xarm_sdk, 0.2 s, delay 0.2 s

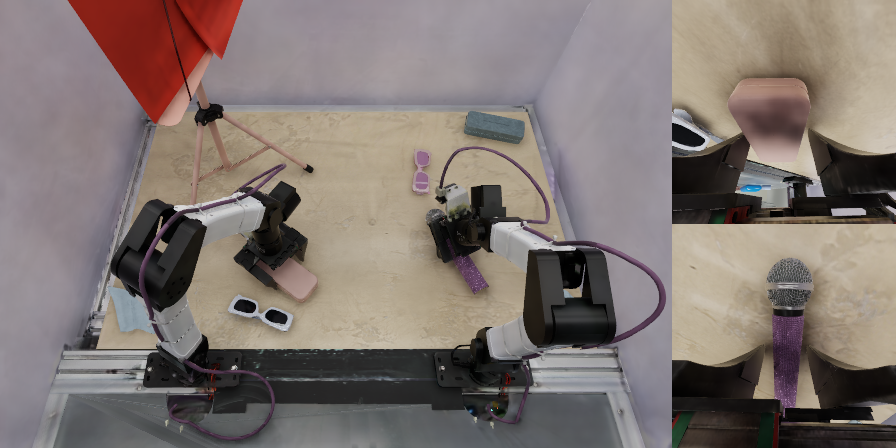R 287 -277 20, 44 22 -87, 44 -90 0, 70. L 226 124 15, -2 0 -100, 78 -62 -2, 87. Camera -165 8 944, 49 0 -87, 0 -100 0
right.set_servo_cartesian([286.5, -277.3, 20.1, 180.0, -29.5, 26.0])
right.set_gripper_position(672)
left.set_servo_cartesian([226.0, 123.7, 15.2, -179.1, 0.6, 51.7])
left.set_gripper_position(844)

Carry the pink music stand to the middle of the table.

right.set_servo_cartesian([287.3, -277.5, 93.3, 179.8, -29.7, 25.7])
right.set_gripper_position(676)
left.set_servo_cartesian([226.9, 123.4, 75.5, -178.8, 0.6, 52.0])
left.set_gripper_position(850)
